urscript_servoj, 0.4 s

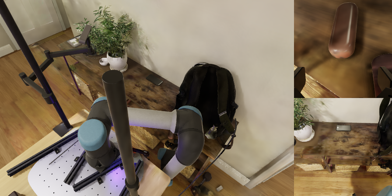R joints -237 3 99 -178 -42 -89, 486 -166 75, 54 54 -65, 51 -82 -25, 85. Camera -146 -414 1378, 50 41 -76, 63 -78 0
servoj([-4.1364, 0.0531, 1.7207, -3.1093, -0.7367, -1.5484])
rq_move(1)

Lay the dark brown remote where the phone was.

servoj([-4.1500, 0.0664, 1.7094, -3.1879, -0.7462, -1.5747])
